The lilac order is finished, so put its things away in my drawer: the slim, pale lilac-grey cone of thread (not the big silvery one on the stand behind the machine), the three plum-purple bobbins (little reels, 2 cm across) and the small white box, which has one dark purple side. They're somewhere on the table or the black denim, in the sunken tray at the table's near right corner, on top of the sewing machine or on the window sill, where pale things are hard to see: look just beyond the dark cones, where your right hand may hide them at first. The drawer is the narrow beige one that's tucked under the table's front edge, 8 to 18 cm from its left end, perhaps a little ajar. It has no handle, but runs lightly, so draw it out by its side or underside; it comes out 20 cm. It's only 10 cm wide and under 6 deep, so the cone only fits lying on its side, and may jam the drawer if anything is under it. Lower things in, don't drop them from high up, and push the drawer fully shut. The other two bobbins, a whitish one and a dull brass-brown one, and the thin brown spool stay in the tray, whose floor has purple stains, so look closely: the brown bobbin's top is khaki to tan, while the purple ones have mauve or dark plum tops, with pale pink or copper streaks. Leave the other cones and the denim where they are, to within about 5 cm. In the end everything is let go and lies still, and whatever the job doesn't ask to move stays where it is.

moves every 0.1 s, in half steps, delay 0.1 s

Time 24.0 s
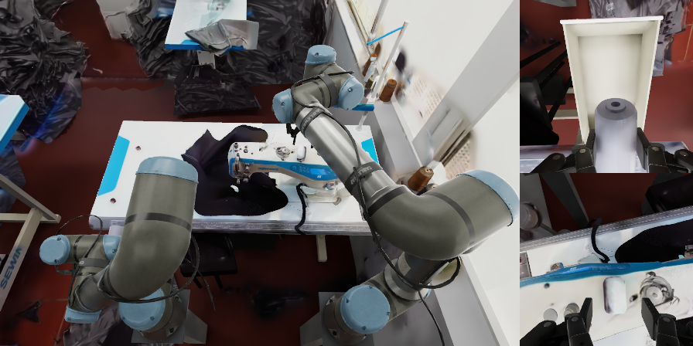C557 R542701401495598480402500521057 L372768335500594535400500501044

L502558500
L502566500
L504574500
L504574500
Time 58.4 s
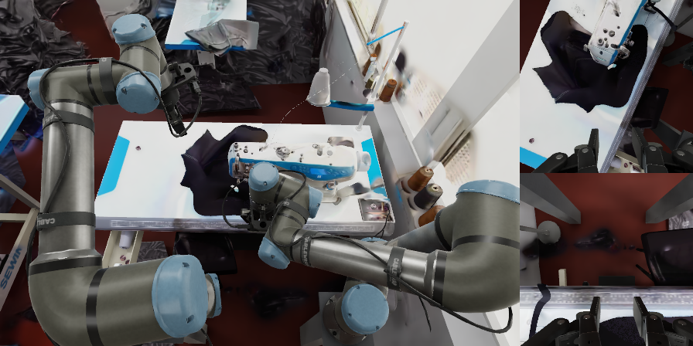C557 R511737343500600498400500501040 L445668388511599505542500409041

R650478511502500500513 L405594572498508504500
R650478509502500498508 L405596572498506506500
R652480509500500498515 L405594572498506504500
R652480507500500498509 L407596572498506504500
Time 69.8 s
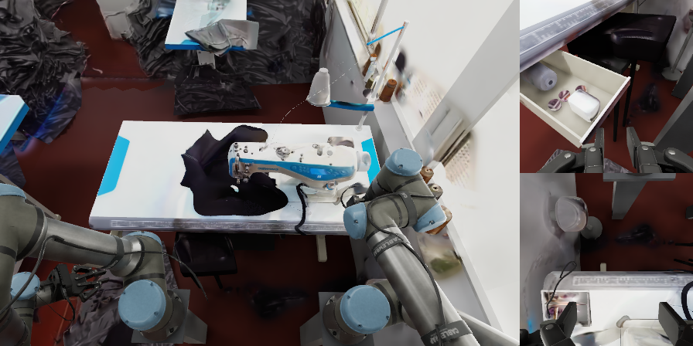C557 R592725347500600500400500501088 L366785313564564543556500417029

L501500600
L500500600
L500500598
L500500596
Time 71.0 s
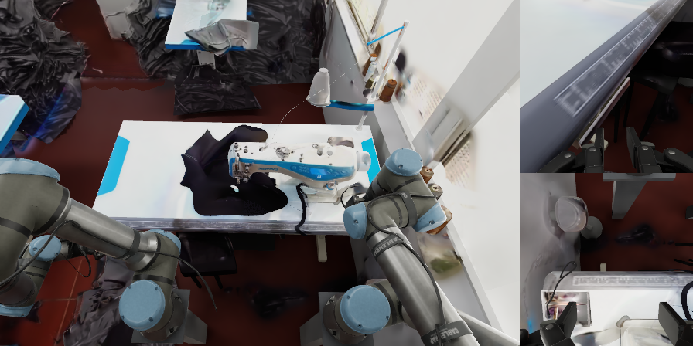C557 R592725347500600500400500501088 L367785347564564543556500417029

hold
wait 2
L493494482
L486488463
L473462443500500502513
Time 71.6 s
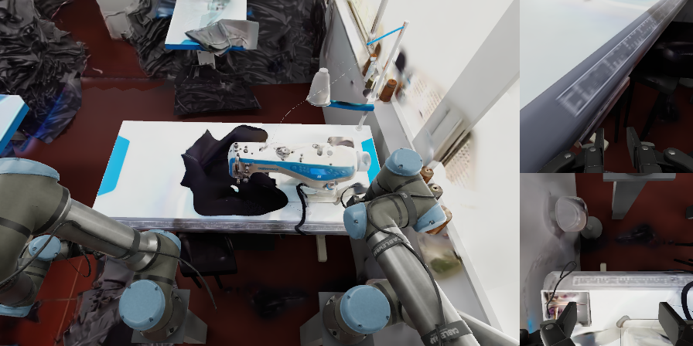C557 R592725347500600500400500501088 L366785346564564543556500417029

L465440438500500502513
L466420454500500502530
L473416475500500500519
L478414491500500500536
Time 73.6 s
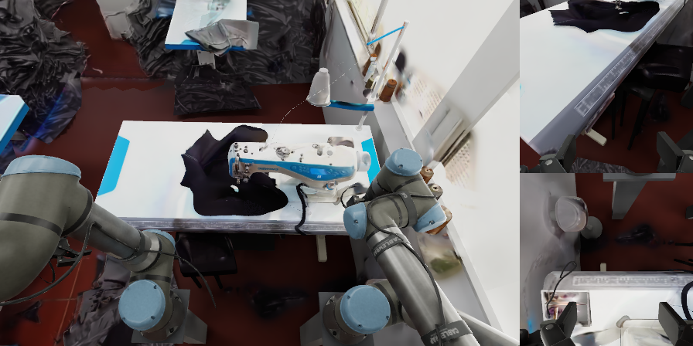C557 R592725347500600500400500501088 L357758335564564544557500418087

hold
hold
hold
hold
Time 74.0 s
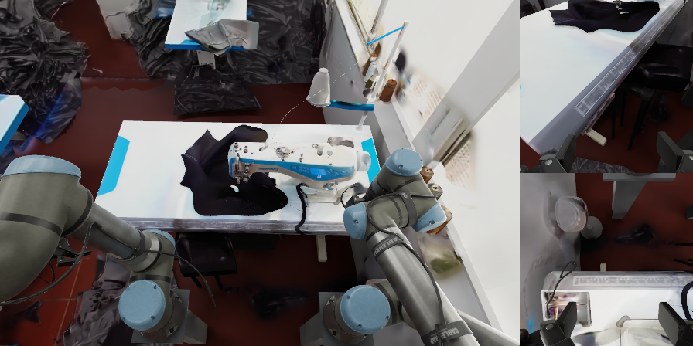C557 R592725347500600500400500501088 L357758335564564544557500418087

done
